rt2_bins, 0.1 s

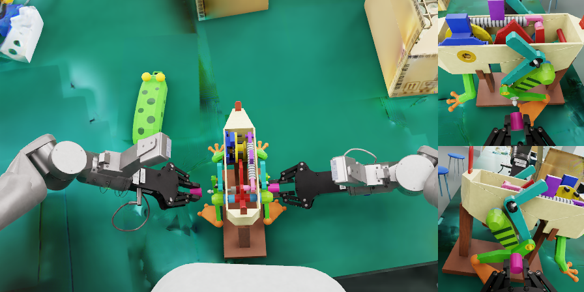R 412 -78 82, 6 97 -25, 97 0 23, 17. L 410 83 94, -2 -81 -59, -100 2 1, 17. Camera 7 -6 1010, 48 3 -88, -4 -100 -6

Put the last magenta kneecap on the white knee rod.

0 128 128 128 128 128 128 254 129 126 128 127 126 125 243
